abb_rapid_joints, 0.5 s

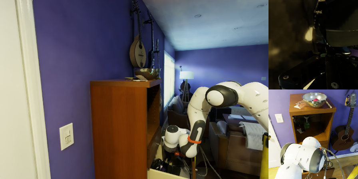R joints -5 41 -8 -116 -52 171 30, 616 -118 -30, 24 -26 -94, -16 94 -30, 0. Camera 142 705 643, 70 -70 -12, -71 -70 -2
MoveAbsJ [-5.2,41.0,-7.5,-116.3,-51.9,170.6,30.0], vmax, fine, tool0;
g_MoveTo 0.2;

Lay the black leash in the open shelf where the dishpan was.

MoveAbsJ [-7.1,41.2,-6.4,-115.8,-55.4,171.2,20.4], vmax, fine, tool0;
g_MoveTo 0.4;
